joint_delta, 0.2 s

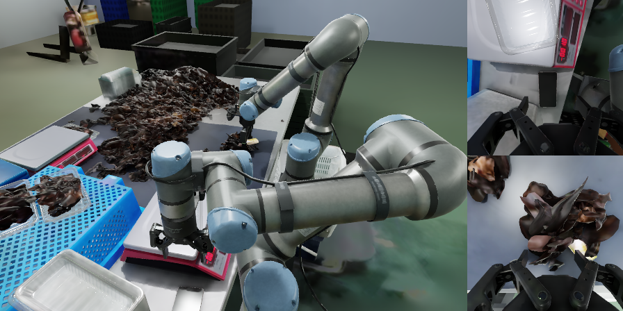R joints -105 -84 -142 -43 90 -16, 279 -518 42, 0 0 -100, 0 -100 0, 88. L joints -65 -44 -139 -87 90 102, 225 264 179, 0 0 -100, -98 -21 0, 87. Camera -27 661 800, 25 -79 -56, -95 -30 0

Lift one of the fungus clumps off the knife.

R500474489536500500496 L500500500500500500501
